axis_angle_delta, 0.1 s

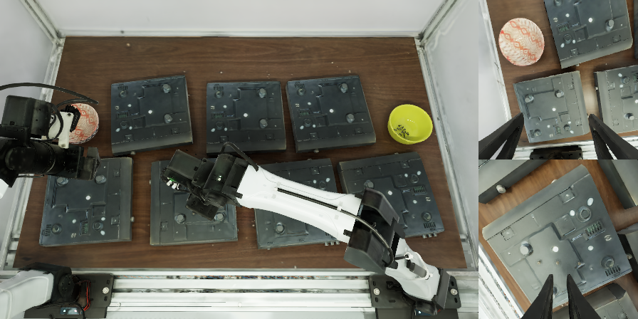R 204 90 81, 11 26 -96, 91 -41 -1, 17. L 265 362 162, 32 -4 -95, -13 -99 0, 88. Camera -1 6 861, 36 0 -93, 0 -100 0

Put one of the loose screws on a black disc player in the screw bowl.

right position: 0.1 0.7 -0.5; rotation: 0.17 -0.38 0.91 1.3; gripper: 1.8
left position: 0.0 0.0 0.0; rotation: 0.80 0.20 0.56 0.1; gripper: 8.8
